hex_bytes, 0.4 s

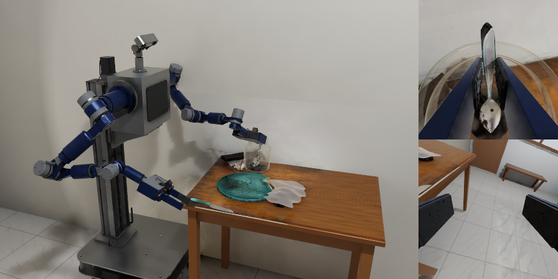R -103 752 1335, 87 38 -31, -21 -26 -94, 86. L 271 723 1949, 50 50 71, 82 0 -58, 15. Camera 875, 0 34 94, 100 0 0

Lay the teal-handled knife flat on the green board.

8008008008008008000007F18027F47F88017F89FC
